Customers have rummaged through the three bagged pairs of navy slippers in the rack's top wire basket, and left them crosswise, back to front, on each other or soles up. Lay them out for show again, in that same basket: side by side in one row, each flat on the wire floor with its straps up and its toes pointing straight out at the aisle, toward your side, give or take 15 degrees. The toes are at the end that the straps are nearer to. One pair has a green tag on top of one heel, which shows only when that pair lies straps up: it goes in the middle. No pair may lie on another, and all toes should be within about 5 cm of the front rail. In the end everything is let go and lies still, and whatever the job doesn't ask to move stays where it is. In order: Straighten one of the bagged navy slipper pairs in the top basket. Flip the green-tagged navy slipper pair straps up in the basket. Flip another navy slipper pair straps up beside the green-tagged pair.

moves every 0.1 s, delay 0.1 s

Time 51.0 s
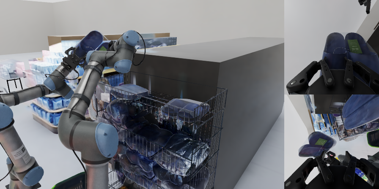C518 R445543559450542575508589456076 L405532588556439556571570506058

R508510503 L502501501493498503490
R508511503498499498500 L502501501492498503490
R510513504 L503502501491498503490
R509512504498499498500 L502502501491499503490
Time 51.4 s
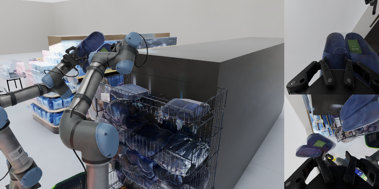C518 R448548560451545574511588454076 L407532589557449564568574499058

R508510503 L502501500493499502490
R508511503498500498500 L502501500492499502490
R509511503498500498500 L502502501492499502490
R510513504498500498500 L502503502490499503490
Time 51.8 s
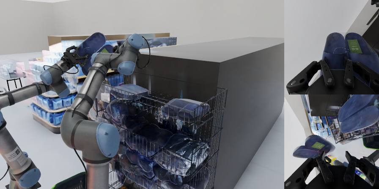C518 R451551561451547573512587452076 L407533589557456569566575493058

R510513504498500498500 L502502501491498502490
R508511503 L502501500492498502490
R508511503498500498500 L503502500492499502490
R509512503 L503503502492499502490
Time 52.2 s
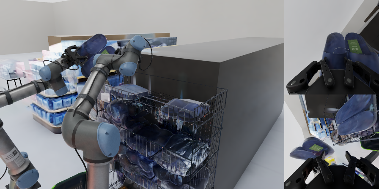C518 R454556563452550572515585450076 L408534590557467575564576486058

R510513503498500498500 L503502501491499501490
R510514503498500498500 L503502501491498501490
R507510503 L503502501492499501490
R508511503498500498500 L503503501492499501490
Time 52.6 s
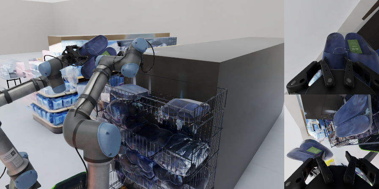C518 R458561564454553571517584448076 L409535590556478580562575477058

R508512503 L503504502491499501490
R510514504498500498500 L503503501490499501490
R509513504498500498500 L503504502490498501490
R508510503 L503503501492499500490
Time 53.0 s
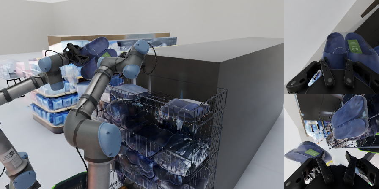C518 R461565565455556570518582446076 L410537591555488583561573470058

R508510503499499498500 L503503502492499500490
R509511503499499499500 L503503502492499500490
R509513504498499498500 L503503502490498500490
R509512504 L504504501490498499490
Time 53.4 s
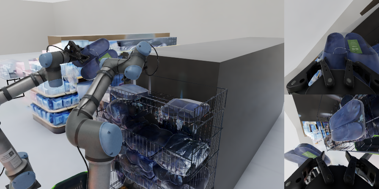C518 R464569566455558569520581445076 L411538592554496584562570464058

R508511504498500498500 L503503501492499499490
R509511504 L504504502492499499490
R509511504498499498500 L503504502492499499490
R510512505 L504504502490498499490
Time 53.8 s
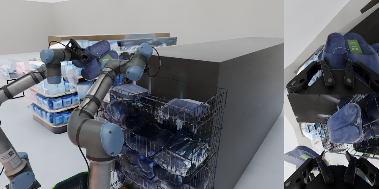C518 R467573568456560567522579443076 L412540592552506585563564457058

R510512505498499498500 L503504501491499499490
R509511504 L503504502491499499490
R509512504498499498500 L503504502492499498490
R509512504 L504504502491498498490
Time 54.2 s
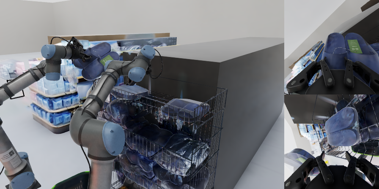C518 R471578570457562565524578442076 L413541593550516585565558451059

R510513505498499498500 L504505502490498498490
R510512505 L504505502490498498490
R508510504 L503504502492499498490
R508510503499500499500 L504504502492499498490
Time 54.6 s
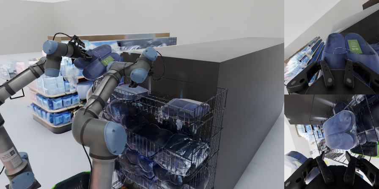C518 R474582571458564564526576441076 L414543594549524584567550446059

R507512503498500498500 L504505502490499498490
R509514504498500497500 L504505502489498498490
R509513503 L504506502489498498490
R509515502499501498500 L504506502488498499490
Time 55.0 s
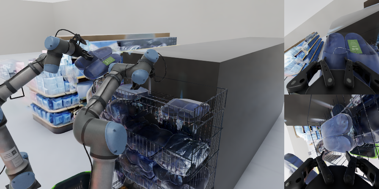C518 R477586572459566563528575439076 L415545594548533581570542442059

R508515500498501498500 L505506502488499499490
R506513499498502497500 L504506502488499499490
R504509498 L504506502490499499490
R504510498500502498500 L504505502490498499490
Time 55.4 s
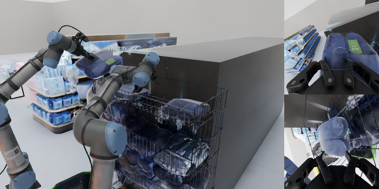C518 R480591573462568562529573438076 L417547595547543577571533438059

R502508498500501498500 L504505502490499499490
R503508497499502498500 L504505502490499499490
R502506498 L503505502491499499490
R501506498499501498500 L503504502493499500490
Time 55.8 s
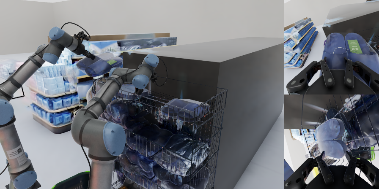C518 R481595572465570562529571436076 L418549595546553571572523435059

R500503498 L502503502495499500490
R500503498500501498500 L502502501495499500490
R500503498 L503503501493499499490
R500504498500502499500 L503503501493499499490
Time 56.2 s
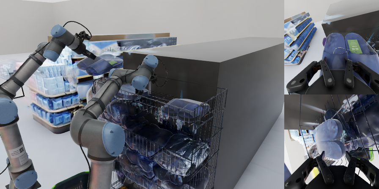C518 R482597572467571562530570435076 L418550596545558568573519435059

R499504498 L503504502493500500490
R499503499 L502503501494500500490
R499503499 L502503502494500500490
R500502499500501499500 L502503501495499499490
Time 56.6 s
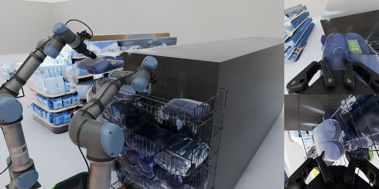C518 R482599571468571563529570435076 L419551596545564562574513434059

R500502499 L502502501496499500490
R499501499 L502502501496499500490
L502502501496500500490
R498501500 L503503501495500499490
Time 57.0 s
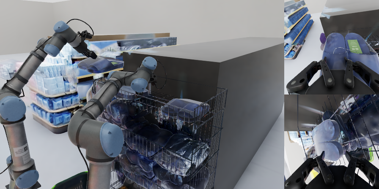C518 R483600571470572563529570434076 L420552596544567559574509434059

L503503501495500499490
R499501500 L502502501495499500490
R499500500 L502502501496499500490
R498501500500501499500 L502502501496499500490
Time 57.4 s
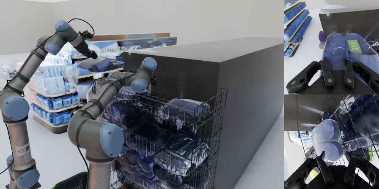C518 R482601571470572563529570434076 L420553597544570555575505434059

R498501500 L502503501495500500490
R498501500 L502503501495500500490
R499500500 L502502501495500500490
L502502501
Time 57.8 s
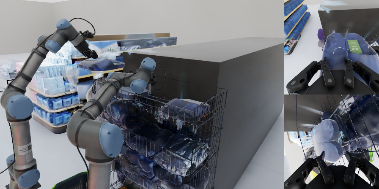C518 R482601571471572563529569434076 L421554597544574551575501434059

hold
hold
hold
hold
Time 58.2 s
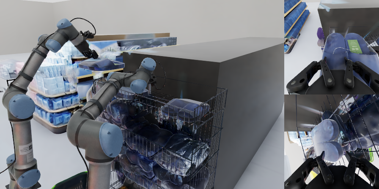C518 R482601571471572563529569434076 L421554597544575550575500434059

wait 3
R498503503
R497505507
R496507509
R498507509500501499500
R498507508
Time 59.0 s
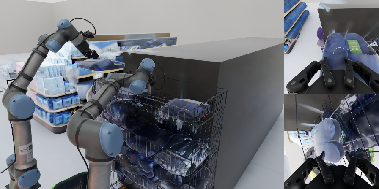C518 R481602573471572563529570434076 L421554597544575550575500434059

R499505505
R499504504
R499506505
R499507505
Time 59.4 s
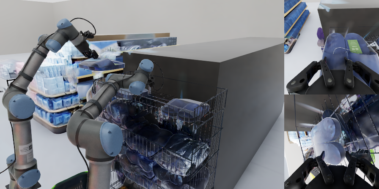C518 R480604575472572563529569434076 L421554597544575550575500434059

R499507505
R499506504
R499505504
R499505504
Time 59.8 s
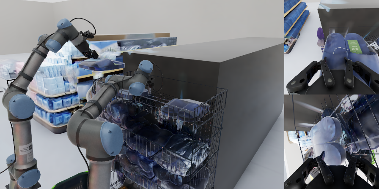C518 R480605576472572564529569434076 L421554597544575550575500434059

R500505504
R500504503
R500504503
R499504503
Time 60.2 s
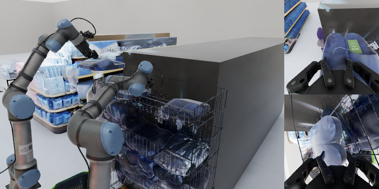C518 R479606577472572564529569434076 L421554597544575550575500434059

R500504503
R500504502
R500503502500500500487
R500503503500500500487
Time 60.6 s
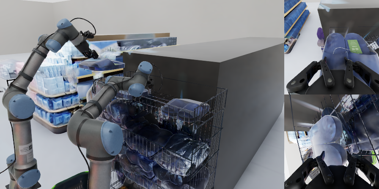C518 R479607578472572563529569434075 L421554597544575550575500434059

R500502503500500500488
R500502503
R499501503
R499501503
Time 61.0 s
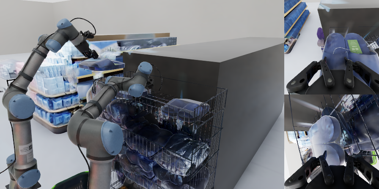C518 R479608579472572564529570434063 L421554597544575550575500434059

R499501504
R500502503
R501501502500501500460
R501501501500501500460
